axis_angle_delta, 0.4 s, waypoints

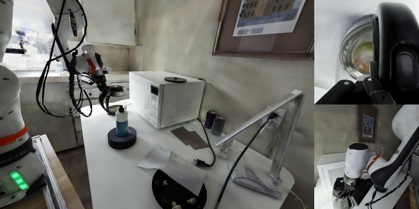R 485 337 154, 28 1 -96, -5 100 -1, 39. Camera 72 -521 460, 70 61 -37, 67 -74 6

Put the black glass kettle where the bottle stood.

position: -0.1 0.4 -0.8; rotation: 0.75 -0.05 -0.66 0.4; gripper: 0.0
